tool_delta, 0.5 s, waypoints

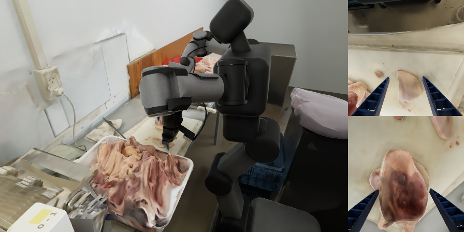R -38 628 1010, -23 97 -8, -91 -25 -32, 100. L -19 649 821, 0 97 24, -40 22 -89, 63. Camera 677, 0 52 86, 100 0 0

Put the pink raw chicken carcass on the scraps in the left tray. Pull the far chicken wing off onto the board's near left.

R501500476500501500501 L496497478500500499501
